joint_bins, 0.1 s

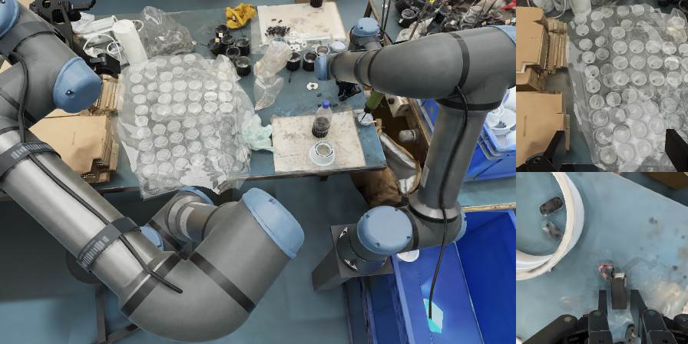R joints -85 -118 -104 -48 90 71, 603 -379 22, 0 0 -100, -92 -40 0, 23. L joints -44 -53 -110 -85 70 41, 373 363 430, 49 0 -87, 0 -100 0, 88. Camera -194 24 961, 46 -3 -89, -9 -100 -1

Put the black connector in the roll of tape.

128 128 128 128 128 128 31 128 128 128 128 128 128 255
